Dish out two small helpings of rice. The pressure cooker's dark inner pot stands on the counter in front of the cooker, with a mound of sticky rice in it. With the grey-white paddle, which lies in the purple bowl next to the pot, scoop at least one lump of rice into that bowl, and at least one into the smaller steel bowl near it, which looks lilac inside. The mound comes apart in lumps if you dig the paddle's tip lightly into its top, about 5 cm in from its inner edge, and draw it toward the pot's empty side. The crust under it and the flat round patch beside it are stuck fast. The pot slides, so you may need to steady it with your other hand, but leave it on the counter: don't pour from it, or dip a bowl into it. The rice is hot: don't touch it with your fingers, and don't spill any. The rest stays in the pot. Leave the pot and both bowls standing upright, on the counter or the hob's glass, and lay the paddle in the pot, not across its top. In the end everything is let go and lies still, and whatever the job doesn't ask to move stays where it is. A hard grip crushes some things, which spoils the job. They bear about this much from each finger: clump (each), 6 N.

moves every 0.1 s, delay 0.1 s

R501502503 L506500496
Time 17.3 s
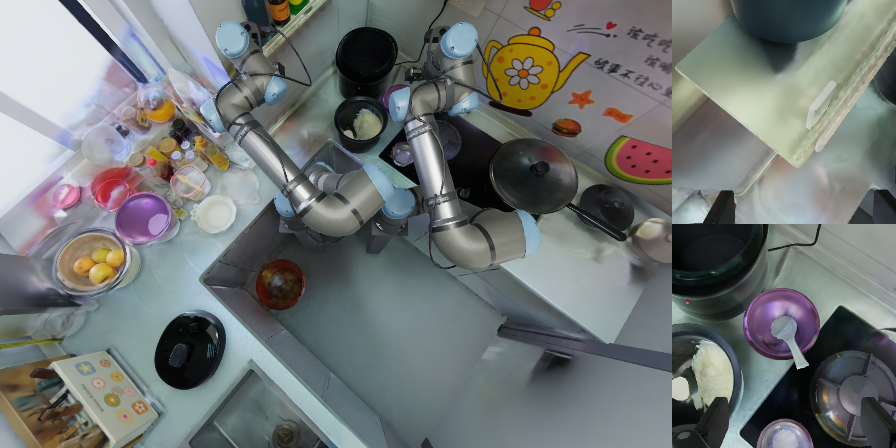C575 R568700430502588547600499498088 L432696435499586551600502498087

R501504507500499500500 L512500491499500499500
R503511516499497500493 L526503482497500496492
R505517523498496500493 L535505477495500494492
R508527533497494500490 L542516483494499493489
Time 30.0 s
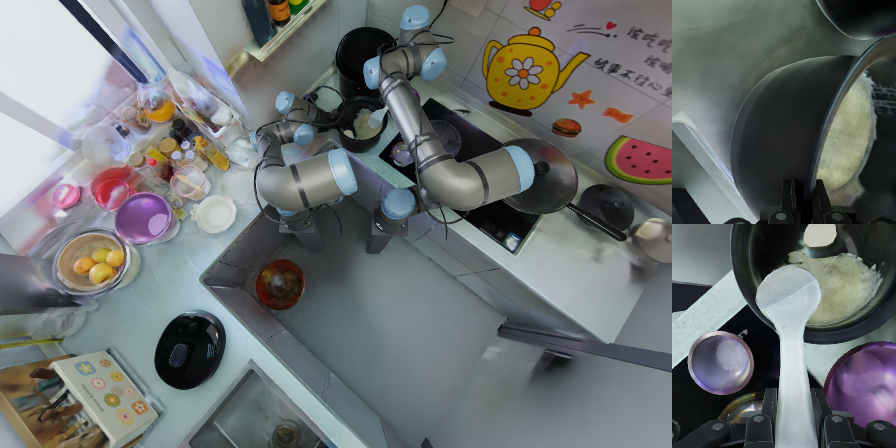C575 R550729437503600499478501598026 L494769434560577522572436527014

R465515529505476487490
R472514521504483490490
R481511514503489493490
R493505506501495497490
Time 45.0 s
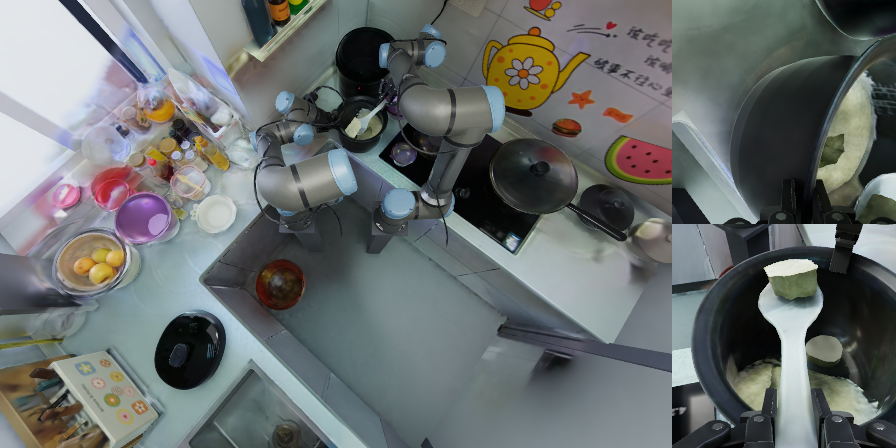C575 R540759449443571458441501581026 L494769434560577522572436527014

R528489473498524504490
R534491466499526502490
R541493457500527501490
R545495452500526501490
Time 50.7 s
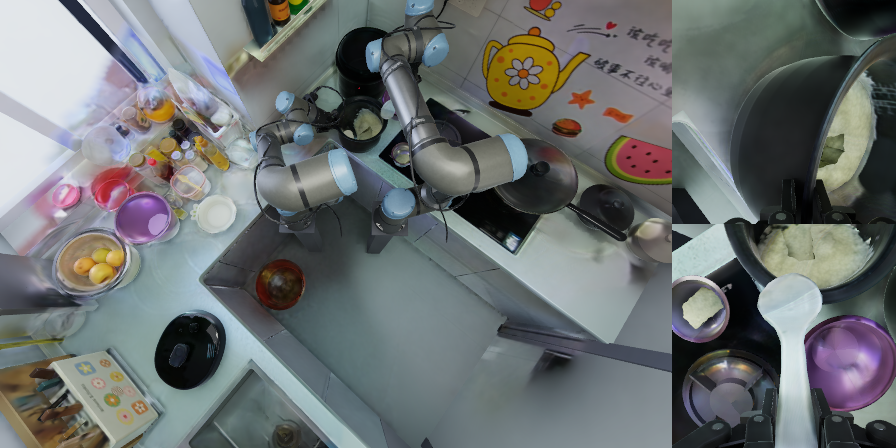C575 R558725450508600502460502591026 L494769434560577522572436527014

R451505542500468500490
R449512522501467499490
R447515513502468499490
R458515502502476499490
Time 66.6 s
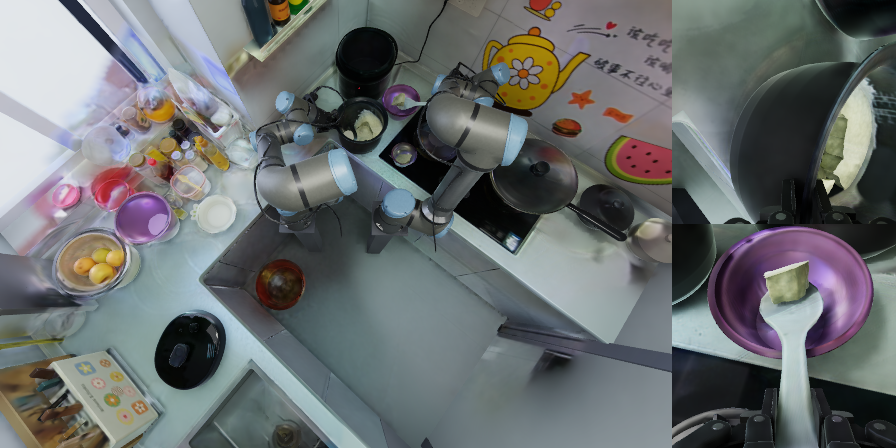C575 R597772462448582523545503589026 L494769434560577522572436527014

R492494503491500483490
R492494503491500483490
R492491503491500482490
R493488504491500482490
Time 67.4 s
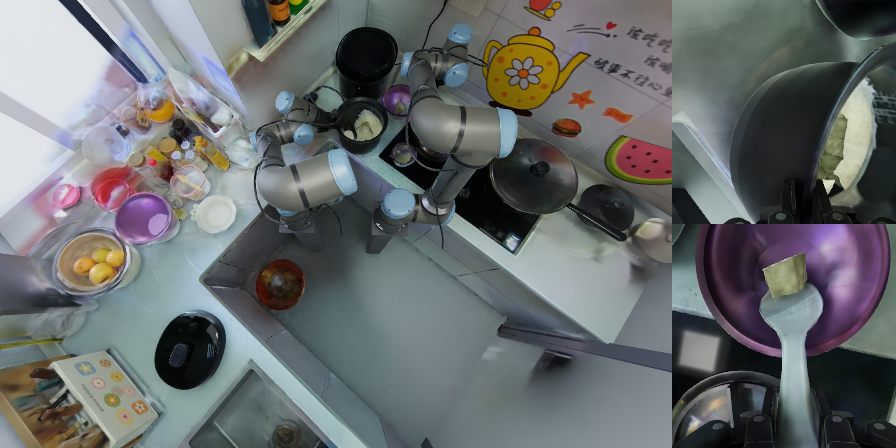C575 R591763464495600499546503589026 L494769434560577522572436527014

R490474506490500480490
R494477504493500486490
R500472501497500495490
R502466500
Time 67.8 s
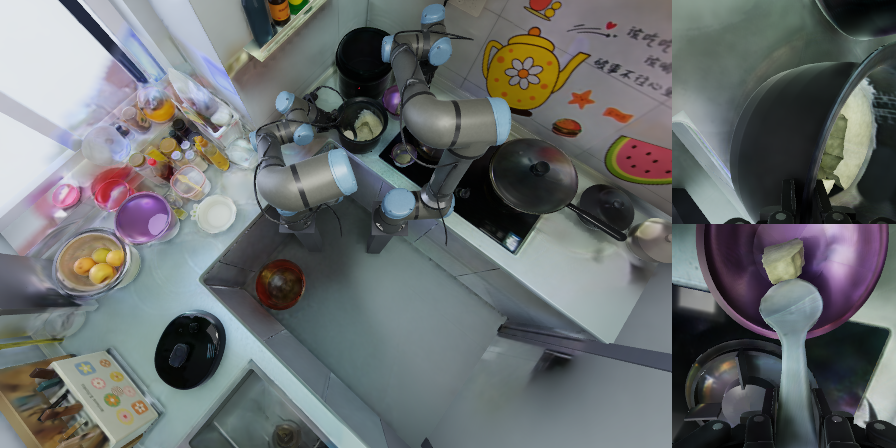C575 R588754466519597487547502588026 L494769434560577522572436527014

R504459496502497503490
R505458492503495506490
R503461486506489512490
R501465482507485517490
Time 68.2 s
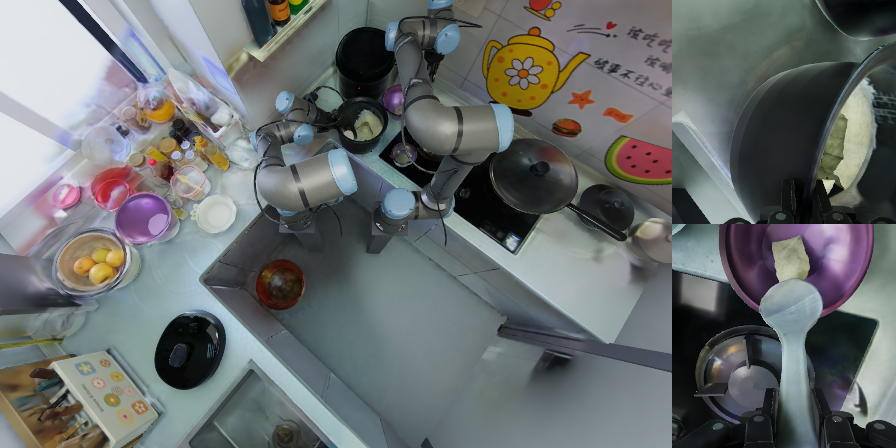C575 R590740464515598490543503590026 L494769434560577522572436527014

R487470480506480515490
R474472480503478510490
R459478479501476505490
R454482477501475504490
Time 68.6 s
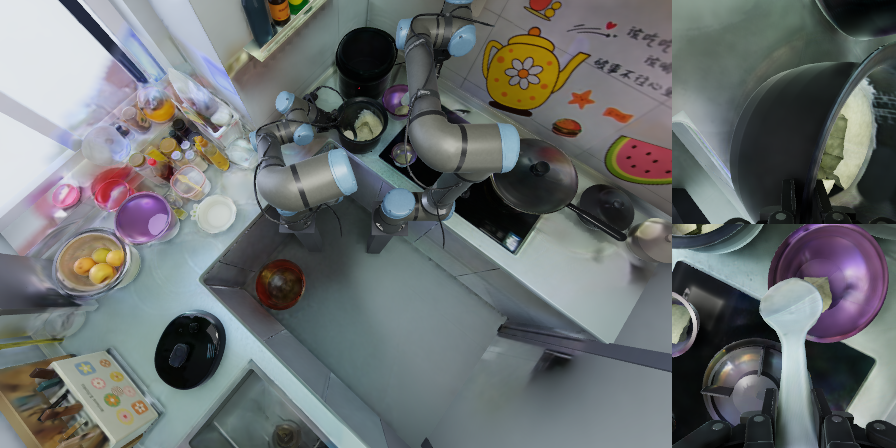C575 R584729457500600498519502598026 L494769434560577522572436527014

R448491477500474503490
R446496478500473502490
R443500479500473501490
R442501478500473500490
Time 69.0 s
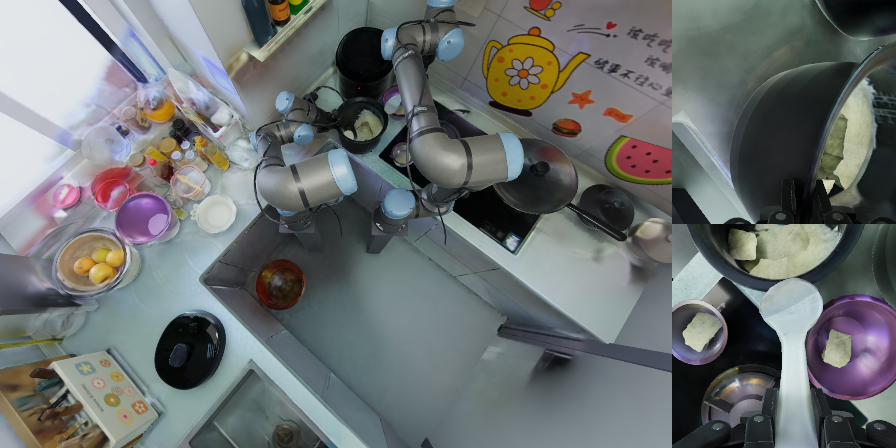C575 R565726449497600497486502599026 L494769434560577522572436527014

R442502480500474500490
R444502483500474500490
R454508493499477502490
R463514500498480504490
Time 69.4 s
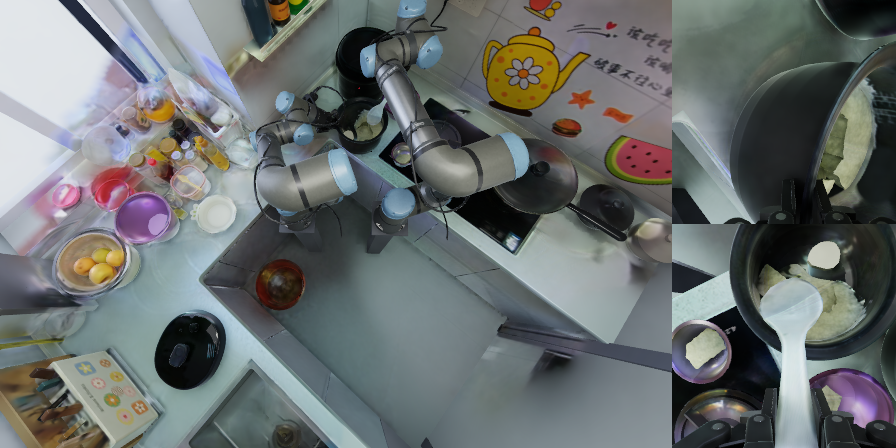C575 R545727442498600496454502589026 L494769434560577522572436527014

R473537511495483508490
R477555515492483510490
R483569518490485511490
R485569515490487511490
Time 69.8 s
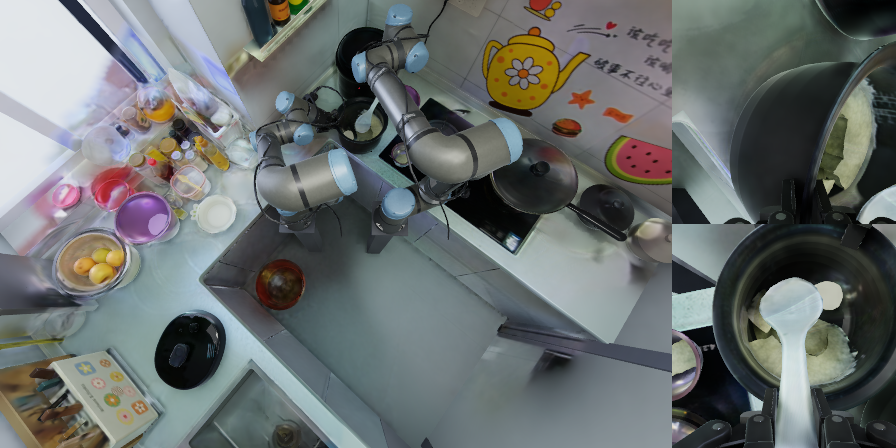C575 R535741445489599488435502576026 L494769434560577522572436527014

R488561510491492509490
R489552505492494508490
R492542501494496505490
R493540499495496505490
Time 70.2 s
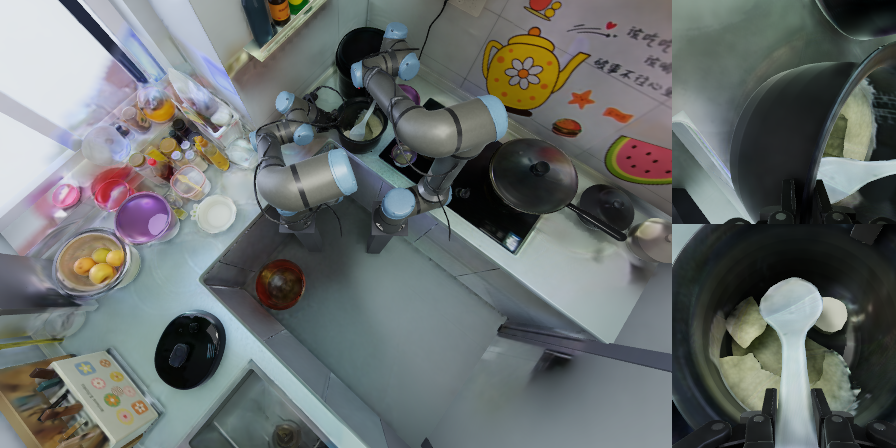C575 R530762449480595475427503568026 L494769434560577522572436527014

R495529499498498502490
R497521499
R498511499502500498490
R498509498502500498490
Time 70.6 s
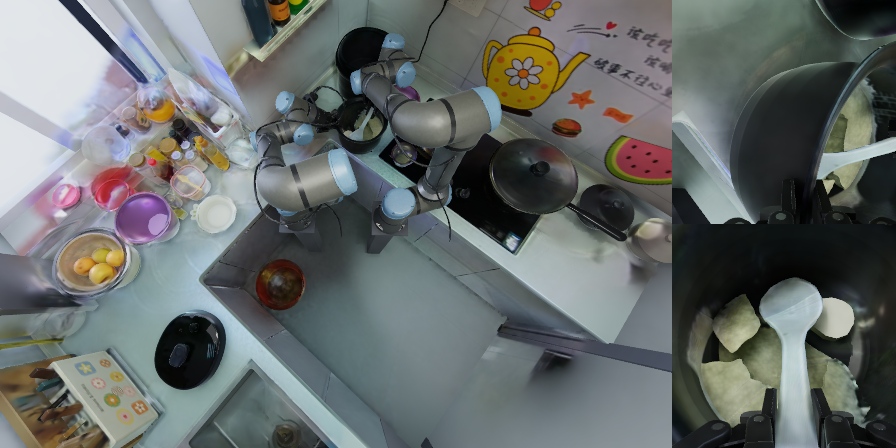C575 R528772448478594473425502567026 L494769434560577522572436527014

R498504498
hold
hold
hold
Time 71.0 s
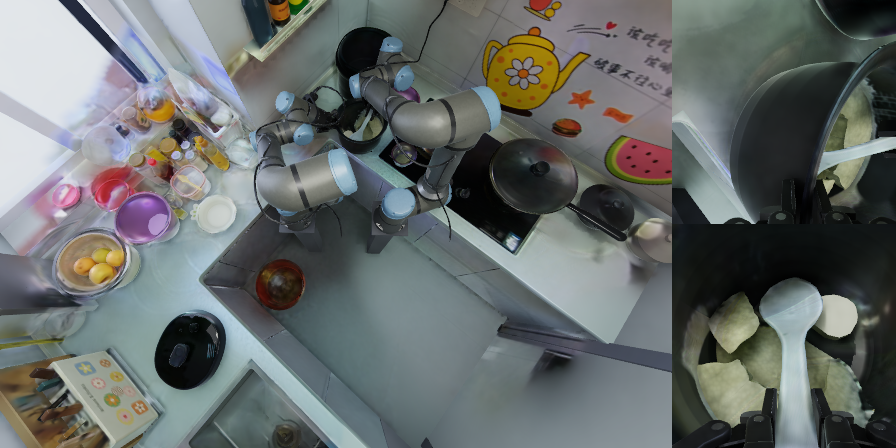C575 R528774448480594474425502567026 L494769434560577522572436527014

R500500500500500500514 L500500499500500500526
R500500500500500500514 L500500499500500500526
R500500500500500500514 L500500499500500500526
R500500500500500500507 L499499500500500500517
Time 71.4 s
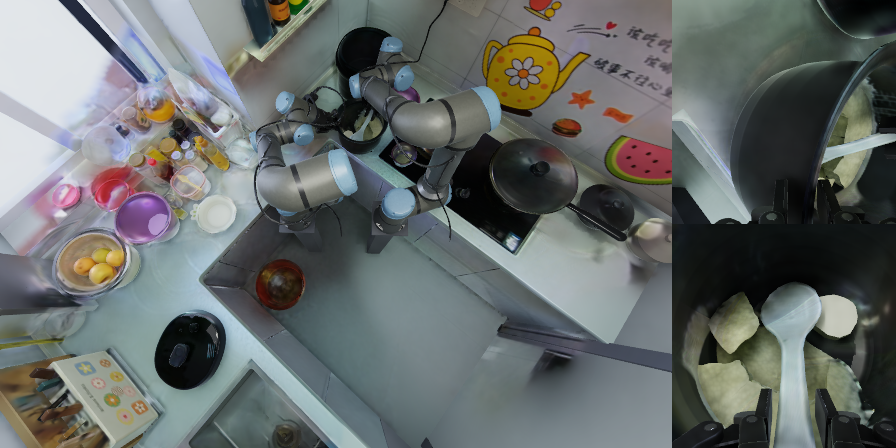C575 R528774448480594474425502567036 L494769434560577522572436527028

L499499500500500500506
R500500499
R499495499 L498497500
R499489499501500499500 L497495500
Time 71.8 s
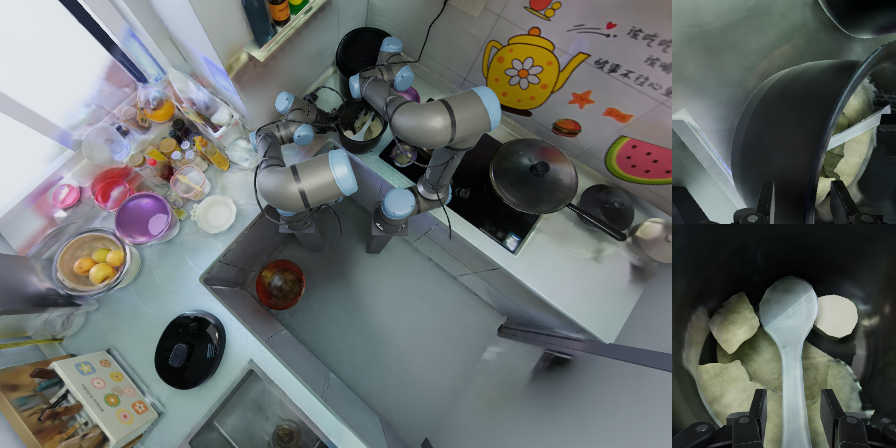C575 R528774448480594474425502567040 L494769433560577522572436527040

R497476498503501499500 L492490498
R496468497506501498500 L489485497
R497459497508500496500 L484480495
R499456499508499493500 L483478494
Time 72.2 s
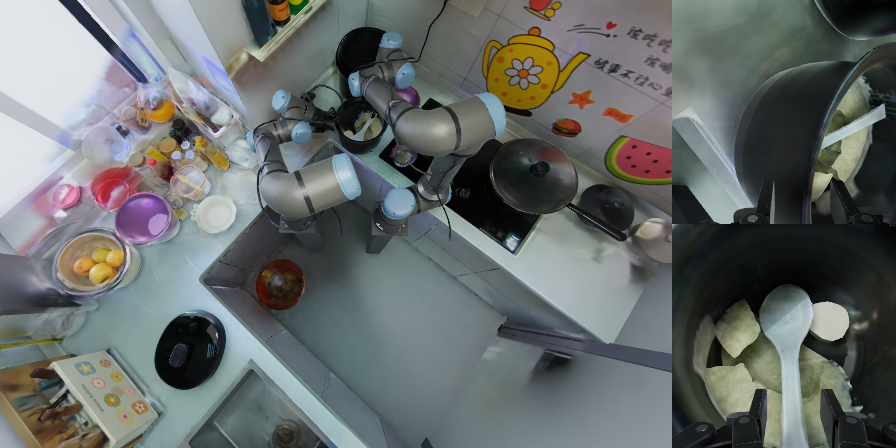C575 R527765447481596479426500567040 L491765432560577522572436527040

R501449501512497489500 L481476494
R501444502516495486500 L481475494
R501449501518494485500 L482477494
R501457501517494486500 L484480494
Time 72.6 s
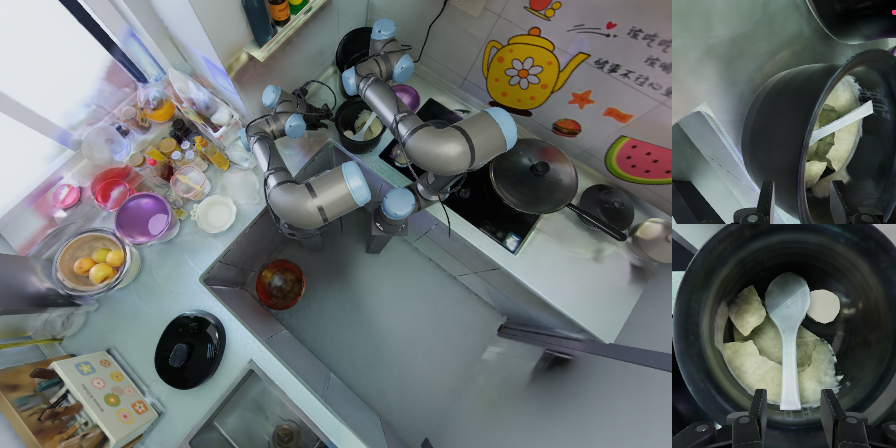C575 R527747447496600494423500564040 L485757430560577522572436527040

R501472501513495490500 L489486496
R501482500509496493500 L493490498
R500493500504498497500 L497496499
R500497500 L498498500
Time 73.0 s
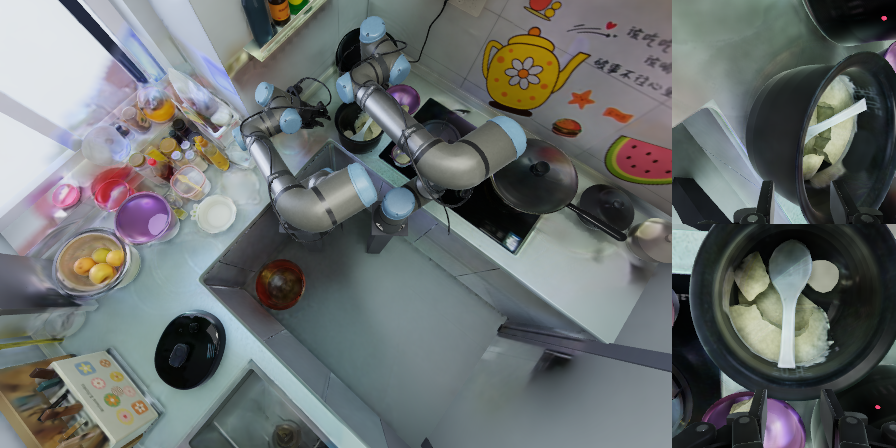C575 R527737447507599510419500559040 L481752428560577522572436527040

hold
hold
hold
hold
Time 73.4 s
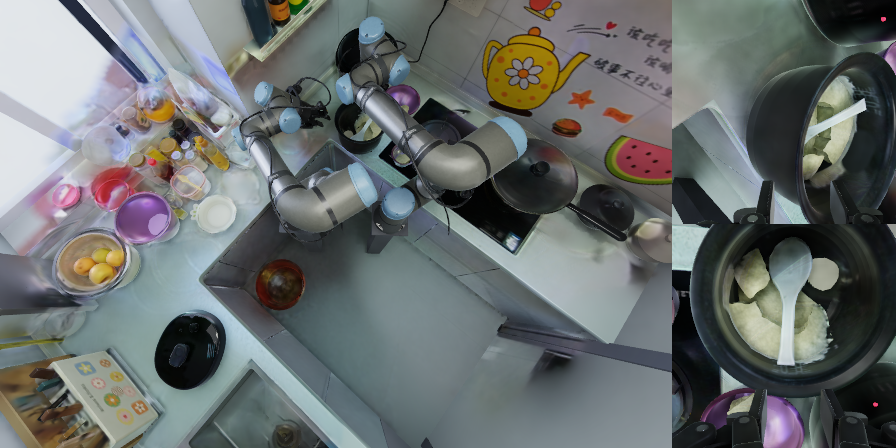C575 R527736447508599511419500559040 L481752428560577522572436527040

hold
hold
hold
hold
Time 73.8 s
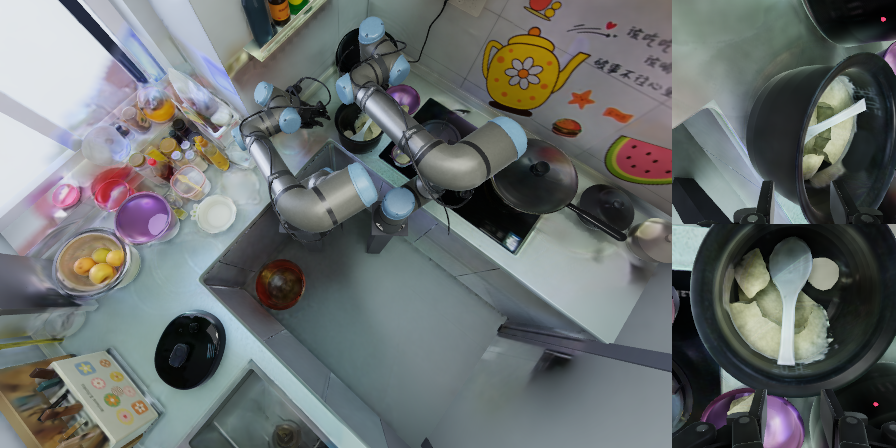C575 R527736447508599511419500559040 L481752428560577522572436527040

hold
hold
hold
hold
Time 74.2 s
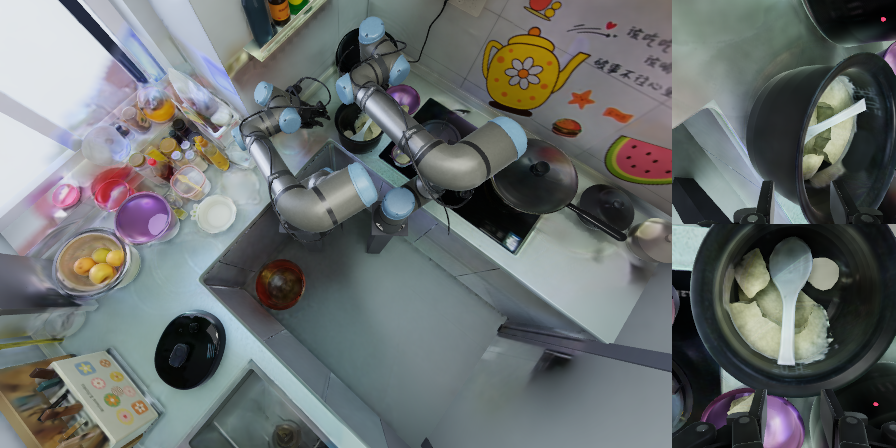C575 R527736447508599511419500559040 L480752428560577522572436527040

done
